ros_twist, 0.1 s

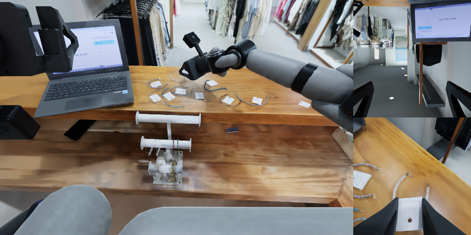R 658 33 243, 58 60 -55, 72 -69 0, 28. L 319 257 487, 93 0 -37, -1 100 -1, 89. Base. Camera 66 61 590, 70 0 -71, 0 -100 0

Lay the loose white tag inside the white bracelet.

right_twist: {linear: {x: 0.025, y: 0.014, z: -0.030}, angular: {x: 0.03, y: 0.07, z: -0.07}}
right_gripper: {position: 0.023}
left_twist: {linear: {x: 0.000, y: 0.000, z: 0.000}, angular: {x: 0.00, y: 0.00, z: 0.00}}
left_gripper: {position: 0.089}
cmd_vel: {linear: {x: 0.000, y: 0.000}, angular: {z: 0.00}}
